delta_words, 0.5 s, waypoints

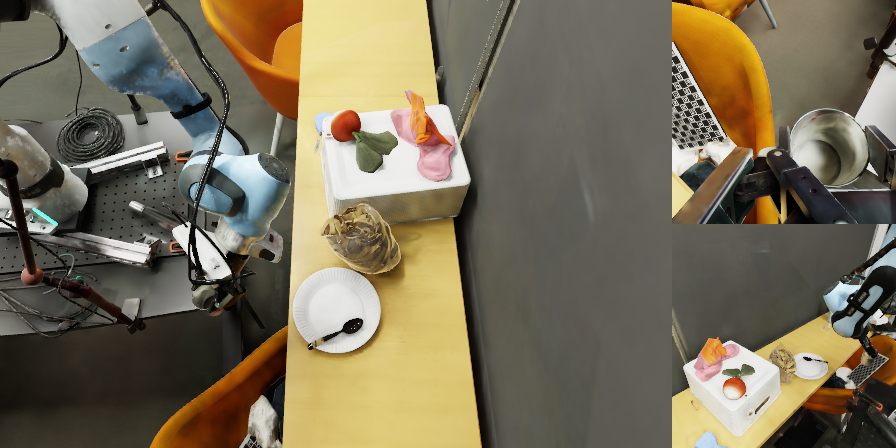R -274 932 300, -49 76 -42, -65 0 76, 57. Camera 1190, 0 89 45, 100 0 0

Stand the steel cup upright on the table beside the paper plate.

R right 194 down 80 near 89 tipnear 1 ccw 36 tipleft 1 close 40
